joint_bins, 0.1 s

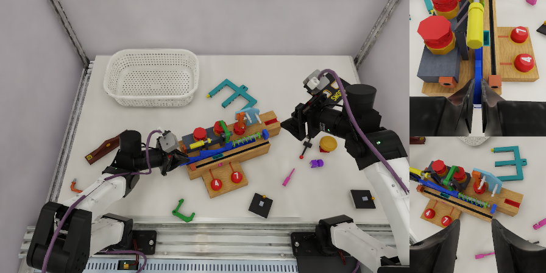R joints 11 55 65 -38 -30 -11, 262 -166 294, 63 65 -42, 69 -72 -7, 44. L joints -14 63 19 19 52 21, 238 119 106, 35 -90 -26, -93 -37 1, 9. Camera -182 46 958, 50 1 -86, 1 -100 -1

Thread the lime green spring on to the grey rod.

128 128 128 128 128 128 125 128 130 127 131 128 128 0
